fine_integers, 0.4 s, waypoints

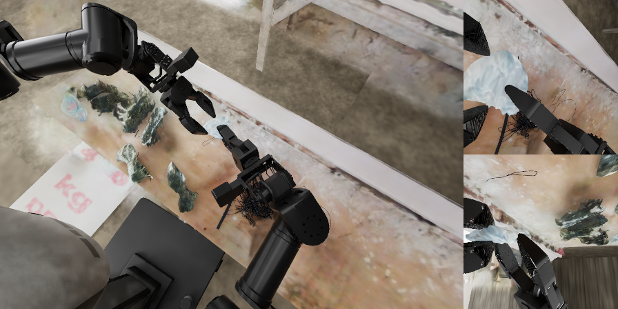R 489 -106 175, 41 84 -35, 15 32 94, 12. L 494 -67 165, 1 -71 -71, -94 -24 22, 68. Camera 247 -292 755, 31 19 -93, 50 -87 -1
48906,-10613,17525,5377,23309,16116,1201,49361,-6694,16454,19943,-14130,5964,6849

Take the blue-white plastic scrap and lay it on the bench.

48876,-10330,17796,5285,23254,16224,0,49374,-6607,16199,19960,-14097,5876,9240
